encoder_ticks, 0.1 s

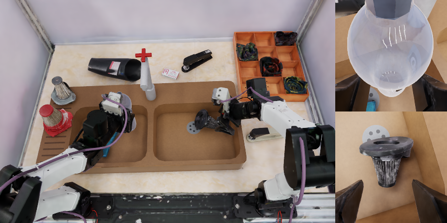R joints 5 86 47 -25 -46 -60, 296 -175 76, 23 75 -62, 96 -26 4, 74. L joints -26 67 18 30 -6 -3, 315 168 110, 89 -32 -32, -33 -94 3, 55. Camera -167 -31 964, 49 4 -87, 0 -100 -5
2109,3025,2579,1765,1524,1366,74,1753,2809,2256,2386,1979,2009,55

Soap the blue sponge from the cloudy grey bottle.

2109,3025,2579,1765,1524,1366,75,1745,2838,2224,2489,1954,2022,44
